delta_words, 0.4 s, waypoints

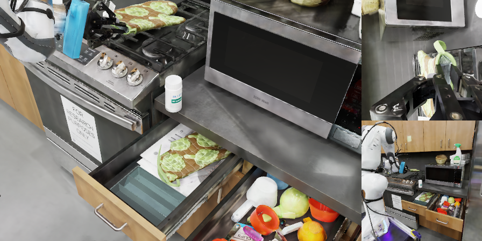R -156 483 934, 81 36 47, -29 93 -21, 18. Camera 746, 1 66 75, 100 -2 0

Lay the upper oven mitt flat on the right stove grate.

R right 54 down 49 away 146 tipnear 2 cw 1 close 18
